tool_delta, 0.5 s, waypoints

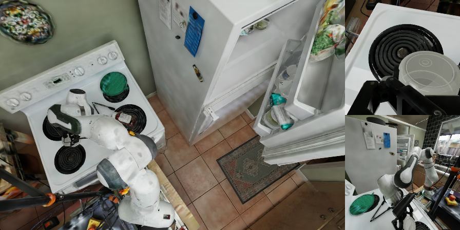R -607 966 197, -43 70 -57, -75 7 66, 78. Camera 1073, 0 94 35, 100 0 0

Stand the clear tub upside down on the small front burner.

R535479561506544487460
